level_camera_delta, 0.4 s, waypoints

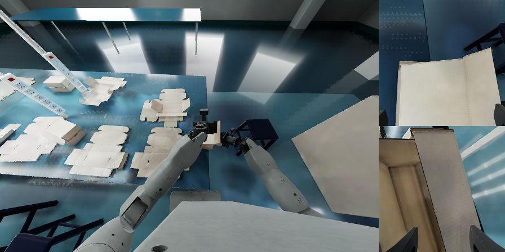R 198 700 347, -65 57 50, 45 82 -35, 43. L 107 556 362, 30 69 66, 95 -24 -18, 89. Base. Camera 762, 0 84 54, 100 0 0

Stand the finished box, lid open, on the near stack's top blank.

R500503500500500499501 L509497503502498505501 B500500500
